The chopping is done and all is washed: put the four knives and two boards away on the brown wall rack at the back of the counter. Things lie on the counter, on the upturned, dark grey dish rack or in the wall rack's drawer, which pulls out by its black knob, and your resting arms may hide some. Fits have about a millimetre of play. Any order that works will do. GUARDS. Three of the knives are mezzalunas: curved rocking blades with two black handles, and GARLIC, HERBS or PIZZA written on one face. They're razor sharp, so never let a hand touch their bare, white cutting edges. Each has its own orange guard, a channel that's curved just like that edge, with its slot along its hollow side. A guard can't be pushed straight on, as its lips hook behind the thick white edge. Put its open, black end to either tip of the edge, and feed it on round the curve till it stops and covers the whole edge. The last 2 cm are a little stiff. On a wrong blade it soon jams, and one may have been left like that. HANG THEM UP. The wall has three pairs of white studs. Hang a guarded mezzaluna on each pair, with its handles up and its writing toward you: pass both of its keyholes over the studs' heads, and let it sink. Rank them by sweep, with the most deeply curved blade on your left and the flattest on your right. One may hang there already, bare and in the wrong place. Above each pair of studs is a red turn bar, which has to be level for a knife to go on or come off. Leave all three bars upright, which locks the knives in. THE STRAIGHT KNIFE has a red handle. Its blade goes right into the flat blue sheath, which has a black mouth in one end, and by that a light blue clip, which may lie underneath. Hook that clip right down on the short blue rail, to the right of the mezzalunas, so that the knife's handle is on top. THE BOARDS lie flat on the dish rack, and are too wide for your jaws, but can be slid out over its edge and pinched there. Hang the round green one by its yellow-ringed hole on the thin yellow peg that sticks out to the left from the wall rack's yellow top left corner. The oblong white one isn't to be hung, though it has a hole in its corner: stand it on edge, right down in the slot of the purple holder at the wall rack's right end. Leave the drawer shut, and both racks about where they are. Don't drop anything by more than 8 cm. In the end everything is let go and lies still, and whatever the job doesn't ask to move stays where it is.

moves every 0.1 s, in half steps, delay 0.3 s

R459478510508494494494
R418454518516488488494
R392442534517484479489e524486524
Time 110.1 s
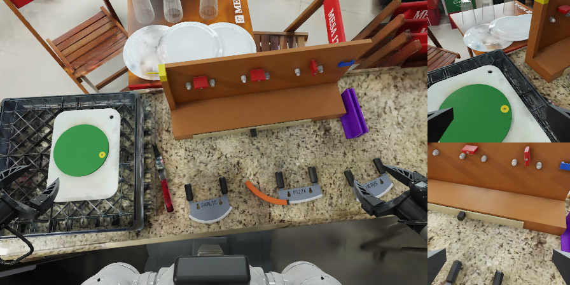C572 R600670278466557575591502540089e603664161 L397667277530557577593501463090e401662158

R389440547515484475492e543464546
R395470568505490473489
R404494588499500474492
R413540589489506481489e562420630
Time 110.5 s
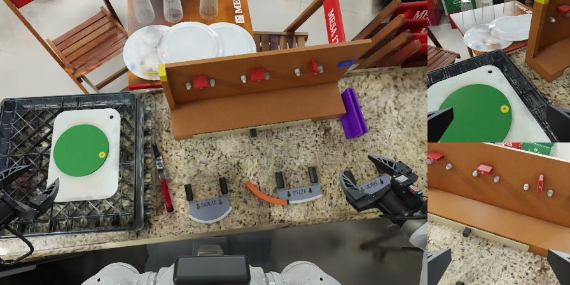C572 R584660283466553578588489546079e607663166 L397667277530557577593501463090e401662158

R428580588481512487492e548432647
R437612578472518493489e540474669
R439630568471520498492e529542696
R438644557468522502489e507604706
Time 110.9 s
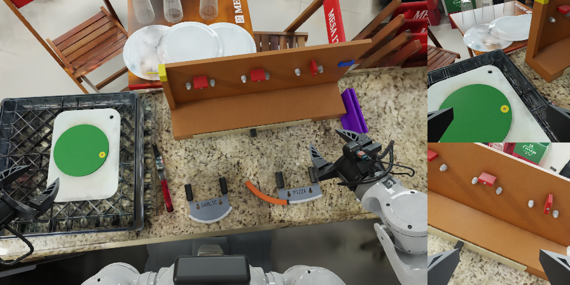C572 R569661300478559578587477543065e619653188 L397667277530557577593501463090e401662158

R433660551462524504492e483626702
R425672543460524509489e462624680
R420678537459524510493e448608650
R416658523464516512495e446574608
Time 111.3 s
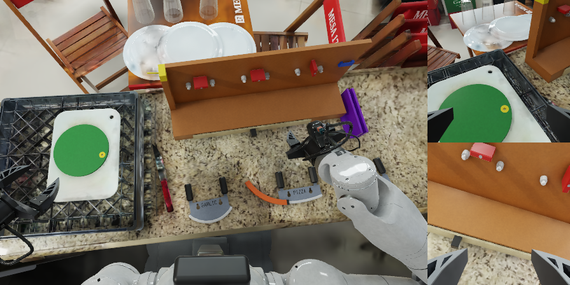C572 R561680312489570571592481533052e623657216 L397667277530557577593501463090e401662158

R429628524475514512500
R446602522482512508500
R454584515484508508500e469516543
R476544509491504504500e487496524
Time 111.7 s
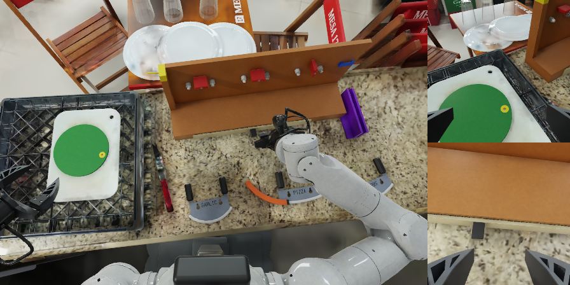C572 R547712320494584553598495520043e615674243 L397667277530557577593501463090e401662158

R495512504
hold
hold
hold
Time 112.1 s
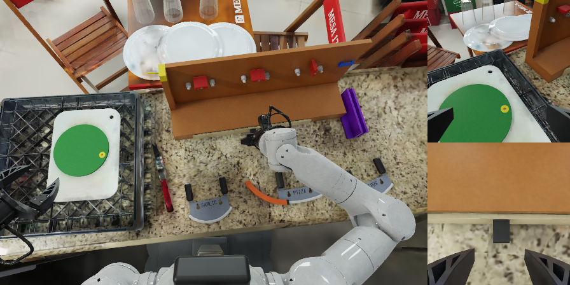C572 R540726322492589546599500516042e609679250 L397667277530557577593501463090e401662158

hold
R500522515
R499544527502502499500
R496560524
R493560523e488506512
R495550518e492498512
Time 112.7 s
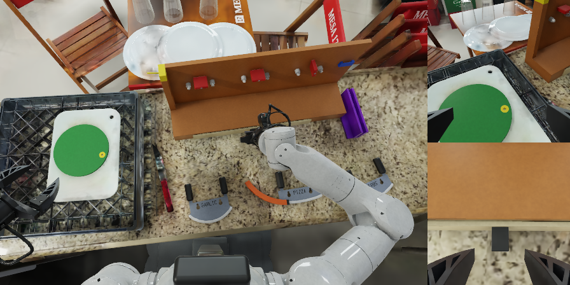C572 R540728325493588547599500515042e608680251 L397667277530557577593501463090e401662158

R500534515
R498520510
R498514505
R497510499
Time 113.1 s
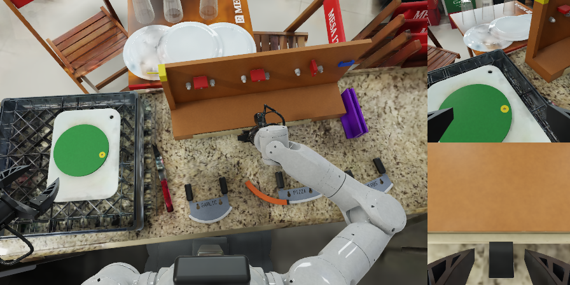C572 R540738330493588547599500515042e606682253 L397667277530557577593501463090e401662158

R498506496
R498504496500500500460
R499502498500500500460
R498502496500498500472
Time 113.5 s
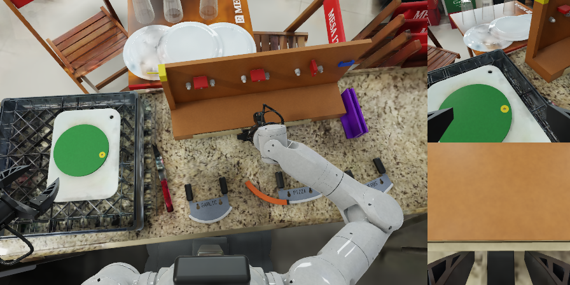C572 R539740331493588547599500514042e605682254 L397667277530557577593501463090e401662158

R497502497498498501480
R497502497498500501480
R497502497498500501480
R497502497
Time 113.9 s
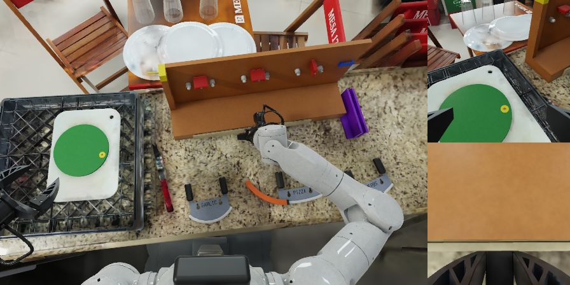C572 R540740332494588547599499514020e605682253 L397667277530557577593501463090e401662158

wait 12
R499500487
R501498478501500502490
R505498449
R509498428
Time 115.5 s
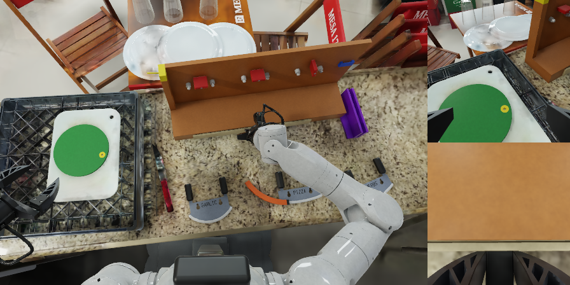C572 R540740331494588547599499514020e606682253 L397667277530557577593501463090e401662158

R510498416
R510498412
R509500419
R507500429
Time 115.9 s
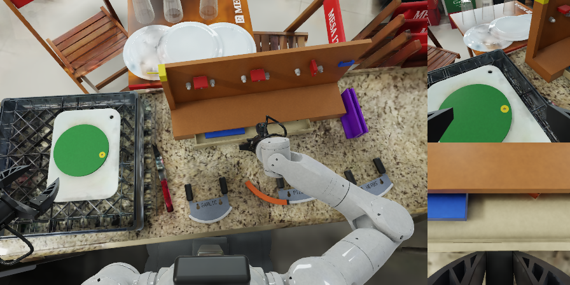C572 R541740320493588547599500514020e611681247 L397667277530557577593501463090e401662158

R505498449
R502498466
R500500485
R497500495
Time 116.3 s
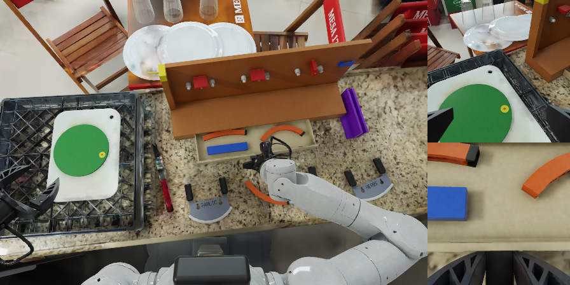C572 R544740305493588548599500514020e616677238 L397667277530557577593501463090e401662158

hold
hold
hold
hold
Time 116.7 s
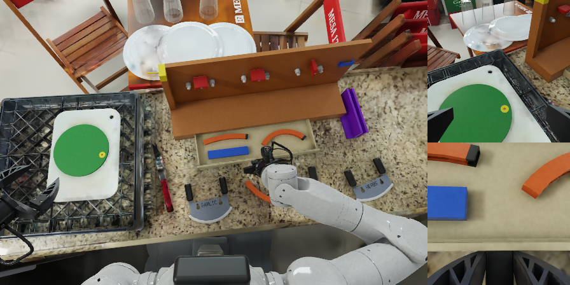C572 R544740302493588547599500514020e617676236 L397667277530557577593501463090e401662158

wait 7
R497498499500498500516
R497500499500498500516
R498500501500500500513
R504498505
R504498505
R504498505
R504498505
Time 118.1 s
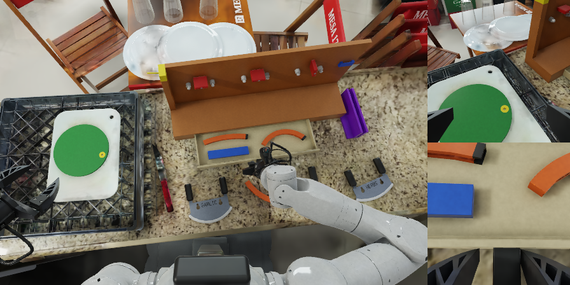C572 R543740302492588547599501515034e617676236 L397667277530557577593501463090e401662158

R503494501 L542500492496514491494
R501490497 L585502483491528484494
R503472492504476485500 L611512488489544496491e486458513
R507458490508454470500 L625522495493554510494e472452526
R508462494509442463500 L631532497496560520491
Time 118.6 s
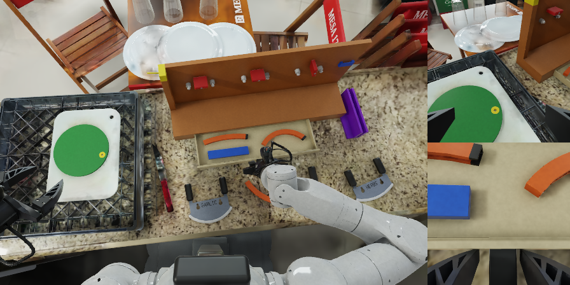C572 R544740302493588547599500515035e617676236 L401667276535556575591499459088e401661158

R507474497508436459500 L632532499503562525493
R509484496505436458500 L632532501508564527491
R511488495503436459500 L632532501511566528494
R521490493501432453500 L631536501513566529491
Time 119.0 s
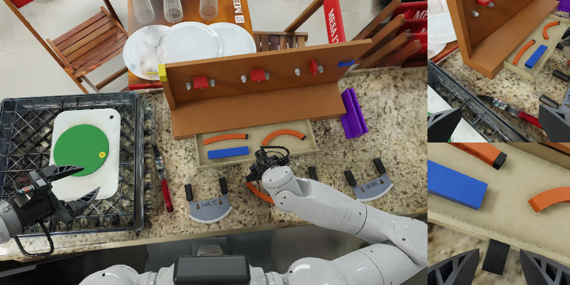C572 R545733300496587549585477547035e618672237 L428671275557563553567502426075e394654166

R529492491501422445500e470306536 L631538501516566530493
R546492490499410435505e462308522 L631542501516566530491
R567492487497406427505e449304508 L631546501516564530494
R581492485496408425500e429304495 L632550499513562529491
